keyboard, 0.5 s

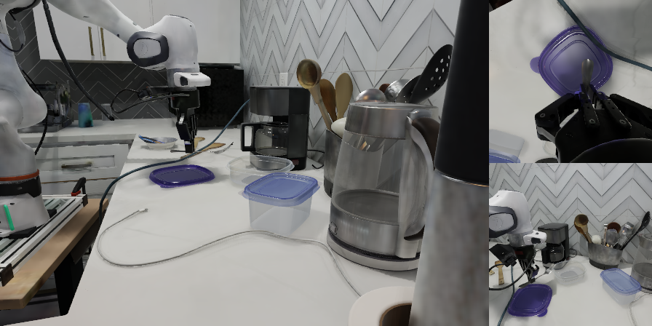R -155 190 876, 4 100 0, 11 0 99, 12. Camera 272, 0 26 97, 100 -1 0

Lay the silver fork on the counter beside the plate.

> x12
